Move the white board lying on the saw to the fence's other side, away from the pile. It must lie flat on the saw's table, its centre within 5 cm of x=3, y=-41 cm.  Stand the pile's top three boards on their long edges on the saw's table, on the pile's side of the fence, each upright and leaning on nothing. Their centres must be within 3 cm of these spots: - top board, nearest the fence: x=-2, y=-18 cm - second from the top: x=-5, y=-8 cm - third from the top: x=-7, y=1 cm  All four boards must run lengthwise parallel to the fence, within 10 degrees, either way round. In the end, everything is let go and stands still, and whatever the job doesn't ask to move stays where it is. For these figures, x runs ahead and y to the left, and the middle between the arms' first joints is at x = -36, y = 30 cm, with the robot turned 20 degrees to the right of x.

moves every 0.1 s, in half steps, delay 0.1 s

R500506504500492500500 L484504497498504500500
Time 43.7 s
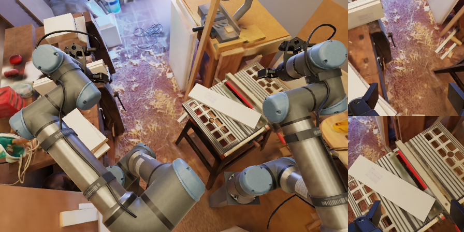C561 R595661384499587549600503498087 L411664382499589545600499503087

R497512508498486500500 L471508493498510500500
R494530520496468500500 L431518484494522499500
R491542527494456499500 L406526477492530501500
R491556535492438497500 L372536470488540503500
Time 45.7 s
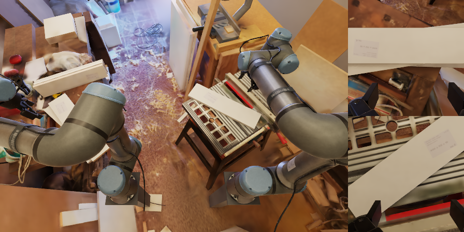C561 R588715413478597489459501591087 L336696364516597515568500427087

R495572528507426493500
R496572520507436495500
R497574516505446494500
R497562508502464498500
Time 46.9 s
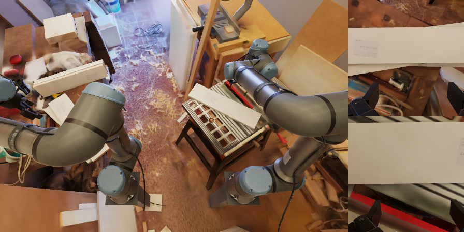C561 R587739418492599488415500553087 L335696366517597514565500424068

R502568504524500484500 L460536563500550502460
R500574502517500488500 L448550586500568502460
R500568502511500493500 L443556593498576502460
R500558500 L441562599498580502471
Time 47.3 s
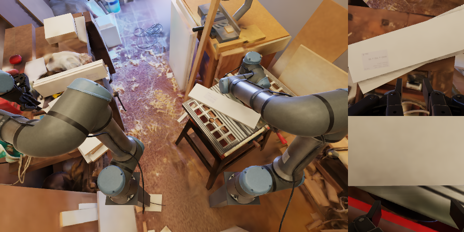C561 R587749419500600499416500554087 L328703377520598508538500407020

R500546500 L443564597500580504487
R495526489 L443566595502580504495
R488512479 L443568597502580502500
R476500456500508500500 L443568591500576502500
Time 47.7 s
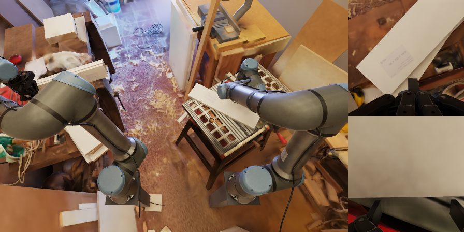C561 R587757418500600500416500554087 L317714395519598498487500401000

R467498441500516500500 L447568590500574502500
R457498422500524500500 L455560576500562502500
R450498415500526500500 L459554569502550502500
R444498410500526500500 L469540549500532500500
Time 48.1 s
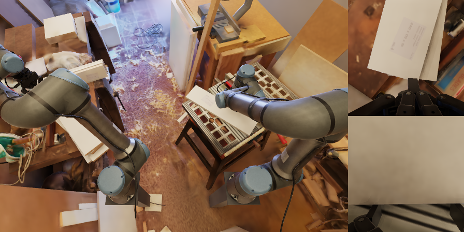C561 R581757406500600500422500562087 L308726410515598490446500416000

R440498414500526500500 L476532540500520500500
R435498418500526500500 L488518521500508500500
R433498419502526500500 L497510510
R431500423502524500500
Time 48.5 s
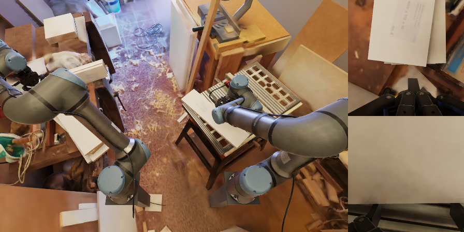C561 R568757389500600500435501576087 L304731416514598489436500423000

R428500427500524500500
R443500446500518500500
R457498462500512502500
R481484484
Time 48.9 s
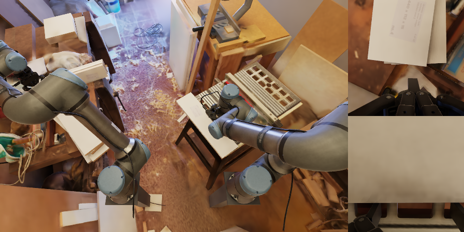C561 R558757379500600500444500583087 L304731416514598489436500423000

R492470495
R496454504498498498500
R491446505496498496500
R470442503485490489500
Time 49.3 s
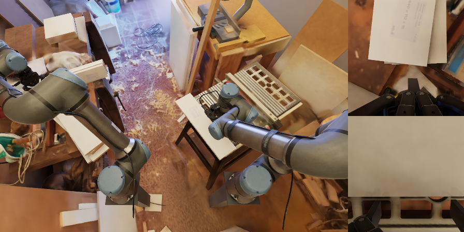C561 R556751377501600498445502583087 L304731416514598489436500423000

R454444500477484484500
R424454499464474473460
R410462498457470464460
R394470500454466456460
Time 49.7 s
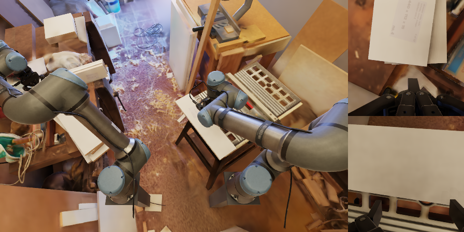C561 R544742377519596480436527572069 L304731416514598489436500423000

R394474500454464454469
R392482500458464450485
R392486500460464450492
R400494501468470453500
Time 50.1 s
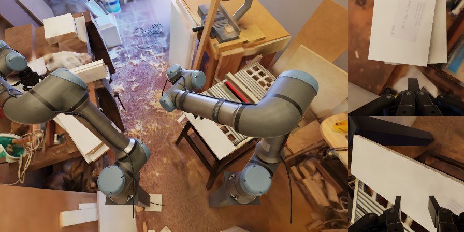C561 R525738377553577463438564545038 L304731416514598489436500423000

R407498501474474459500
R432504502483482470500
R448506501488486481500
R476506502495494491500
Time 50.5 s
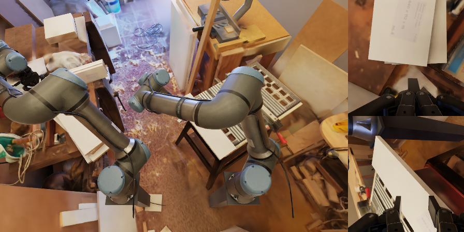C561 R511738377572558462448581527038 L304731416514598489436500423000

R490502501
hold
hold
R500506500497500494500 L500512500
R498512500493500487500 L500526500
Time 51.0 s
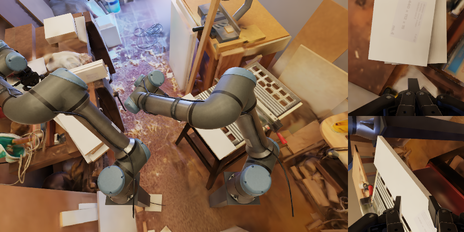C561 R510738377574556463450583525038 L304731416513598489436500423000

R496528502485500470500 L498552500
R494538501480500458500 L498574500
R498550502473500445500 L500580500
R502552500471500441500 L500572500
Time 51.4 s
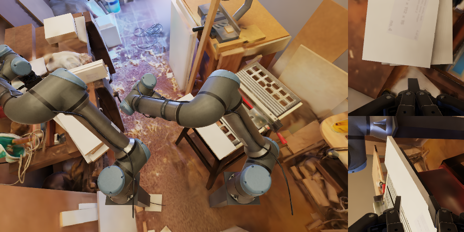C561 R509744377584532457471595515038 L304742416513599489436500423000

R508546501475500449500 L500566500
R512536501480500460500 L500568500
R524524502488500477500 L502558498
R532520505493500487500 L502548498
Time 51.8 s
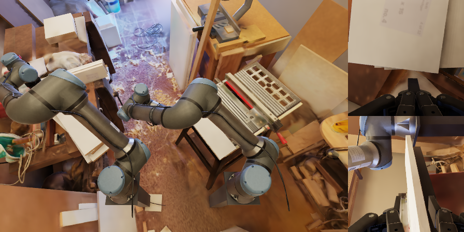C561 R511752377589502455498600501038 L304753416513599489436500423000

R546510504 L511526491
R556506503 L518514484
R554500503 L530504475
R544498504 L533500471
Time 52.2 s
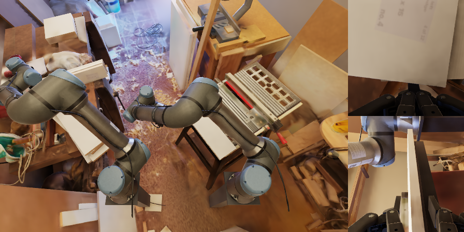C561 R519753378589500455500600500038 L306756415513598489436500423000

R524498502500500500462 L539500466
R512498501500500500462 L540500464
R502498500500500500464 L540500464
R502498500500500500481 L539500466
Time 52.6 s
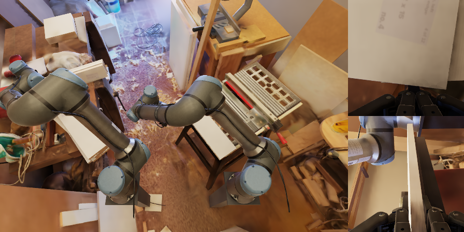C561 R524753378589500455500600500016 L314756408513598489436500423000

R500498500500500500483 L533500471
R500498502500500500483 L528500475
R500498502500500500483 L513486485
L505472492
